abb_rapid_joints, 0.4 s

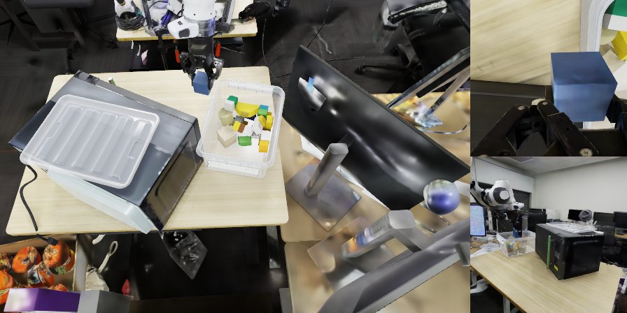R joints 10 15 -2 -115 -10 148 38, 666 73 200, 31 -8 -95, 36 93 4, 52. Camera 1345 137 948, -47 3 -88, 7 100 -1
MoveAbsJ [9.9,14.6,-2.5,-115.4,-10.2,147.7,38.2], vmax, fine, tool0;
g_MoveTo 51.9;

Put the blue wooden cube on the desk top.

MoveAbsJ [8.6,9.0,-6.5,-134.2,-17.1,161.7,47.8], vmax, fine, tool0;
g_MoveTo 12.6;
